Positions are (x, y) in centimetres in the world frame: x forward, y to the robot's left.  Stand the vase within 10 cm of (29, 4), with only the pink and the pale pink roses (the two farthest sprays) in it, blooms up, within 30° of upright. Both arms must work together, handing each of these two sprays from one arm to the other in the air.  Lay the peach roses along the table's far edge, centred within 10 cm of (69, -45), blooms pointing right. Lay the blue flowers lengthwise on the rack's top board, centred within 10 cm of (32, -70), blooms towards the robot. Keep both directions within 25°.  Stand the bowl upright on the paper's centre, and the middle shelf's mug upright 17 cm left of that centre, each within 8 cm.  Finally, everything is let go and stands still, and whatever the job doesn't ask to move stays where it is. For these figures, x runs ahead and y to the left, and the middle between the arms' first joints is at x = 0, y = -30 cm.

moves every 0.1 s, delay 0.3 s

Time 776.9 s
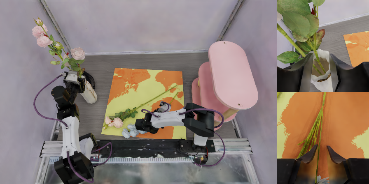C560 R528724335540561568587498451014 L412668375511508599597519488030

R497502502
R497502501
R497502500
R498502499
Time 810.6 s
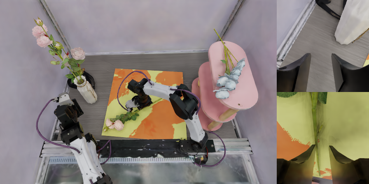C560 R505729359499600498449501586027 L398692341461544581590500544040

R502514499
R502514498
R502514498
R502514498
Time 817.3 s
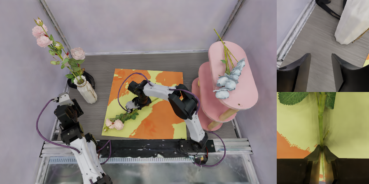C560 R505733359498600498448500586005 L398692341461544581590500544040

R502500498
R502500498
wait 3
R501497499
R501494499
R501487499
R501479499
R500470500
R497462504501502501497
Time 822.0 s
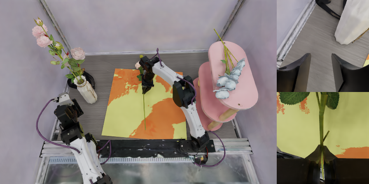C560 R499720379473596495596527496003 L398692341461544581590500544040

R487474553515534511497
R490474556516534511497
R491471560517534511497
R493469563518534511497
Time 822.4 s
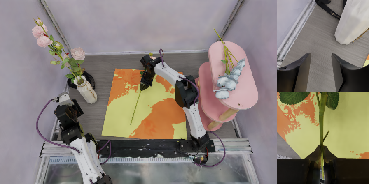C560 R496720385467594506589533470003 L398692341461544581590500544040

R497468566519534511497
R500468567519534510497
R504470568520534510497
R506471571520534509497
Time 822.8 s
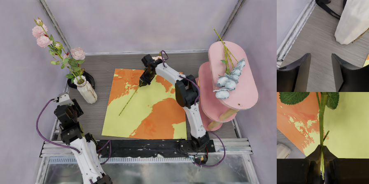C560 R494720395467592519576539448003 L398692341461544581590500544040

R509475573521533509497
R512478574520532508497
R509481564518526507497
R512486564517525506497
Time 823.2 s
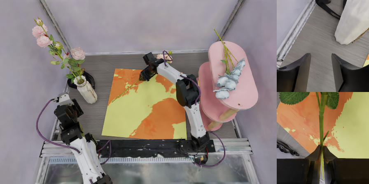C560 R496719407470588536558547433003 L398692341461544581590500544040

R513484566518525506497
R512479564519523506497
R516477568520522506497
R520477568520522505497
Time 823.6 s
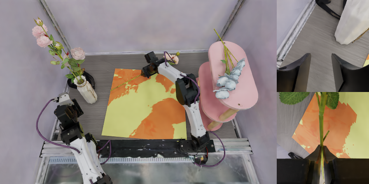C560 R499721418477585547542552426003 L398692341461544581590500544040

R522476571520522505497
R526479571519522505497
R527480568519521504497
R527480564518519504497
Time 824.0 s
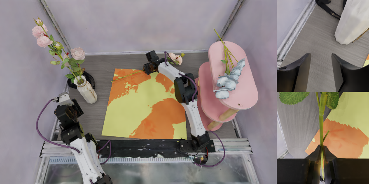C560 R503723430484582556529558424003 L398692341461544581590500544040

R520477550516515503497
R517480543515513503497
R514483536514512502497
R513484535514511502497
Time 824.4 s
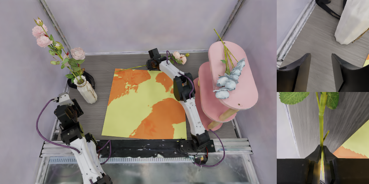C560 R510726444492578563516563424003 L398692341461544581590500544040

R513487533514510502497
R512486530514509502497
R511482529514508502497
R510484527513508502497
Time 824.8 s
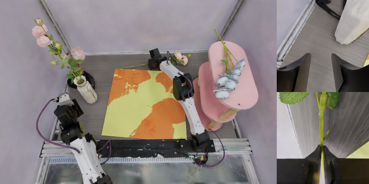C560 R513729448495577564512564424003 L398692341461544581590500544040

R510489523512507501497
R510492522511507501497
R511495521510507501497
R511491521510507501497
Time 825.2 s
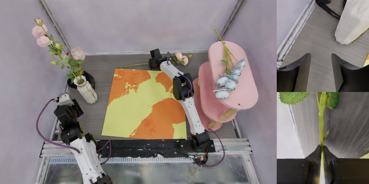C560 R514730450496575566509567426003 L398692341461544581590500544040

R510488521510507501497
R509488519510507501497
R509488518509506500497
R509488518509506500497
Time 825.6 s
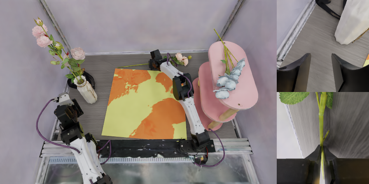C560 R515732451496574567509567426003 L398692341461544581590500544040

R508488517509506500497
R508488516508505501497
R506489514507504501497
R503491509505502501497
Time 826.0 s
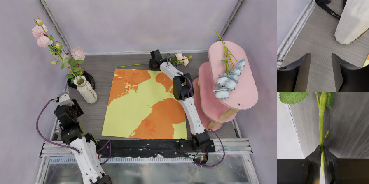C560 R515732452497573568507568427003 L398692341461544581590500544040

R500494505503501500497
R497496502
R496498500
R496499499
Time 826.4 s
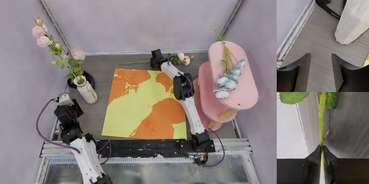C560 R518730455500569573504572431003 L398692341461544581590500544040

R496497499
R497496500
R498495500
R499495501
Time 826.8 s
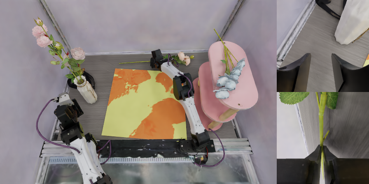C560 R518730455501569573504573431003 L398692341461544581590500544040

R499496501
R499497500
hold
R500503497
R500503497
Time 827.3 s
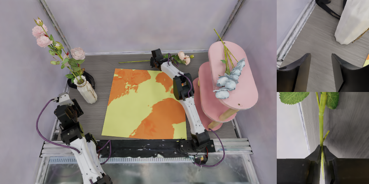C560 R518729456501568574503574432003 L398692341461544581590500544040

R500503497
R500503498
R500503498
R500502498
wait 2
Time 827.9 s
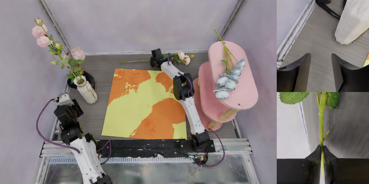C560 R518729456501568573504573432003 L398692341461544581590500544040

R500500499500500500514
R500498499500500500512
R500497499500500500510
R500496499
R500492495
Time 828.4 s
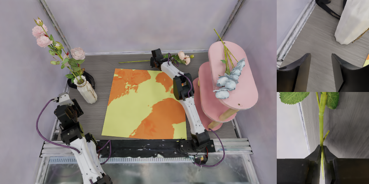C560 R518729456501568573504573432009 L398692341461544581590500544040

R500487492
R499475482
R496454476
R490438467504501497500
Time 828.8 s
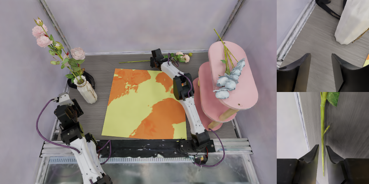C560 R518730455501569573504572431014 L398692341461544581590500544040

R484425465507502494500
R480420460509503489506
R480425455508505486506
R486432451507506484508
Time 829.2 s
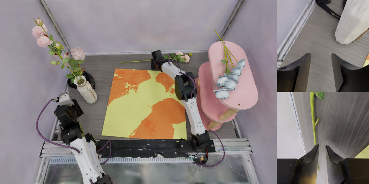C560 R518725447502571570507570429014 L398692341461544581590500544040

R493439448506508482500
R501442446506509481505
R506441446507509481500
R511440444507509481505
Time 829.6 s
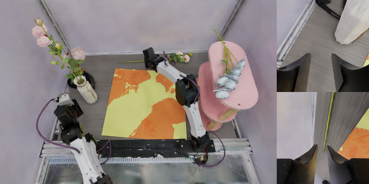C560 R507703434508564576515575436021 L398692341461544581590500544040

R514439443508508481500
R520438443508508481505
R525439443508507482500
R533440445508506482505
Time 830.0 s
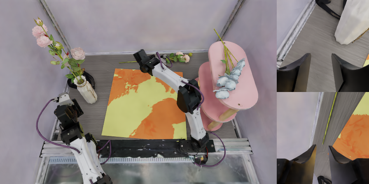C560 R502687419519557580526576440026 L398692341461544581590500544040

R538440447508506483500
R546441450507505484505
R551442453507505485500
R557445458505504486500
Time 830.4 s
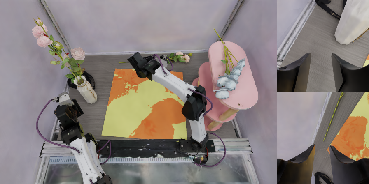C560 R504669402527548584535576445031 L398692341461544581590500544040

R561447462504504486500
R564449467503503485505
R566453471501502485505
R567455475500502485506
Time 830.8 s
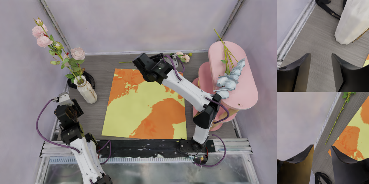C560 R515651390531539586539577450034 L398692341461544581590500544040

R570457478499502485500
R569457480499502485500
R567455481499501487500
R566454480499500489505
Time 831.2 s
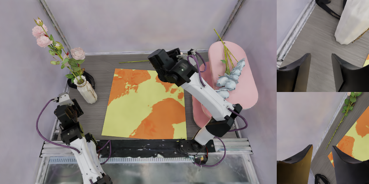C560 R532635381534534588544577453040 L398692341461544581590500544040

R565457480498499490505
R556466481497498490506
R547473483496497490500
R538479485496496491500
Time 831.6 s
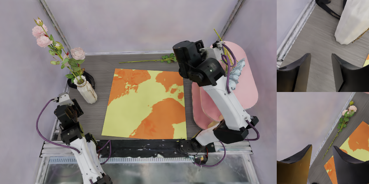C560 R552620377540529587548574453044 L398692341461544581590500544040

R525488490495496492500
R525489489496496493500
R528488486497497494500
R536484484498498494500
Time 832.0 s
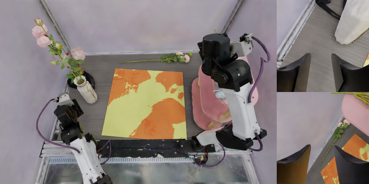C560 R569610373544526586551572452048 L398692341461544581590500544040

R529484484500498495500
R526486482500496495506
R526490482499496495506
R533490482499497495505
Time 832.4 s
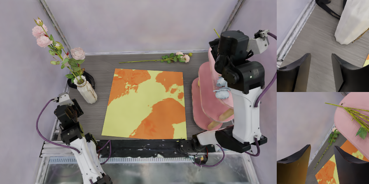C560 R580607370547526584553568449048 L398692341461544581590500544040

R524492487500497496500
R519495485500495496500
R519497483501494496500
R527500480501496495500
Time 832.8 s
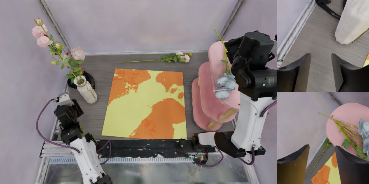C560 R592604364551526582553566447053 L398692341461544581590500544040

R520498487502496496500
R513498490502493495506
R514501491503493495506
R523508486502495495505
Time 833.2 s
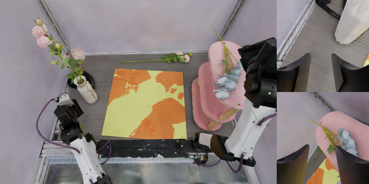C560 R603606356555527579551564443053 L398692341461544581590500544040

R516502490503495495500
R510499492504492493500
R509500492504491492500
R519509486503495492500
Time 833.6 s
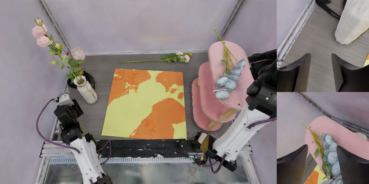C560 R612610348559528576548563439059 L398692341461544581590500544040

R521510481503496492506
R516510482503494490506
R514508484503493490500
R513510484503492489500
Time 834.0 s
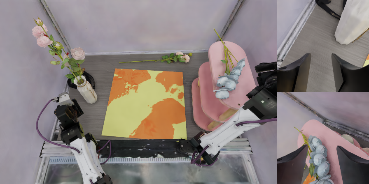C560 R618615341561527574546564438060 L398692341461544581590500544040

R513511483502492489500
R513511484502492489500
R513514483501493489505
R512515481501493489505
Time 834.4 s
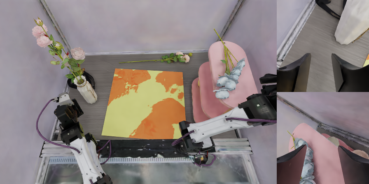C560 R624621332565524572546564438064 L398692341461544581590500544040

R510513483500493489500
R510515481500493489500
R510518481500493489500
R509518483500494490500
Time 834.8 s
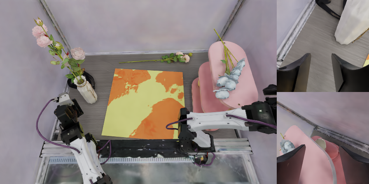C560 R630629324568520571546564438069 L398692341461544581590500544040

R508521482500494490505
R507522483499494489505
R505520486499494490500
R504525488499494490500
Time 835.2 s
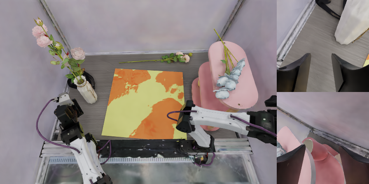C560 R634636316569517570547563438069 L398692341461544581590500544040

R502529491499493490500
R501525494499493492500
R499527500499492492506
R496528506498490490506
